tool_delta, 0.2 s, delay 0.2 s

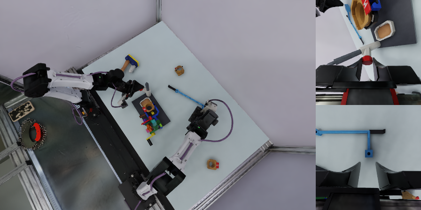R 236 893 156, 29 79 54, 86 3 -50, 50. L -109 851 331, 80 57 -18, -58 81 1, 32. Camera 955, 0 97 26, 100 0 0

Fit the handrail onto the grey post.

R500500500500500500501 L500500500500500500516
